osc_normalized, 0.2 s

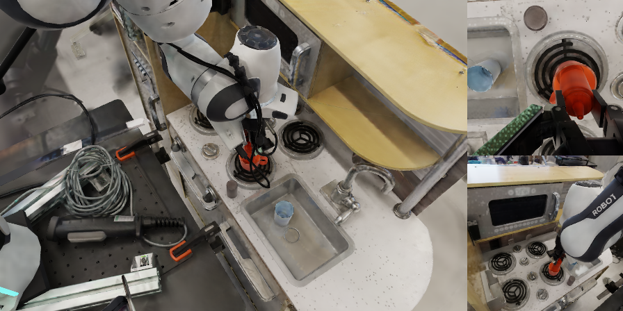R 555 45 108, 0 0 -100, -1 100 0, 32. Camera 266 -373 883, 26 46 -85, 87 -50 0

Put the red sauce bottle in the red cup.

[0.000, 0.002, -0.002, 0.000, 0.000, 0.000, 0.99]
